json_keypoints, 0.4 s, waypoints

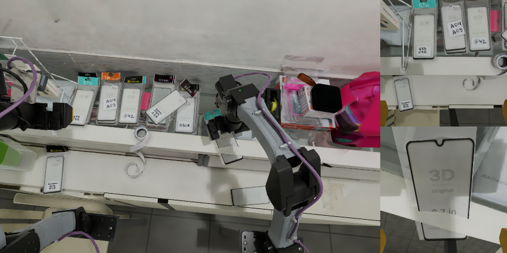R 352 -139 83, -4 -1 -100, 38 -93 -1, 93. L 277 359 308, 49 2 -87, 1 -100 -1, 93. Camera 54 -26 879, 36 2 -93, 10 -99 1
{"right": {"points": [356.6, -138.0, 203.2, 330.1, -87.3, 83.6, 372.9, -191.6, 83.0]}, "left": {"points": [218.2, 357.0, 412.7, 277.4, 302.3, 307.3, 275.8, 415.3, 308.4]}}

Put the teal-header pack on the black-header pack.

{"right": {"points": [351.9, -138.3, 138.7, 326.2, -87.2, 19.0, 372.9, -190.0, 18.4]}, "left": {"points": [218.2, 357.0, 412.9, 277.3, 302.3, 307.5, 275.8, 415.3, 308.6]}}
